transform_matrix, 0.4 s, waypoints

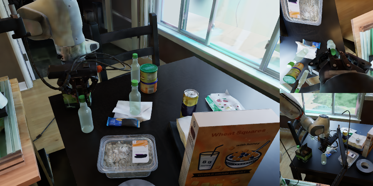R 325 -319 162, 0 0 -100, -92 38 0, 25. Camera 197 -922 602, 43 69 -58, 85 -52 0
matrix: -0.381 -0.924 0.000 0.325 -0.924 0.381 0.001 -0.319 -0.001 0.000 -1.000 0.162; gripper: 0.025

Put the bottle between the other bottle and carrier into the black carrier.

matrix: -0.381 -0.924 -0.001 0.323 -0.924 0.381 0.001 -0.299 0.000 0.001 -1.000 0.218; gripper: 0.000
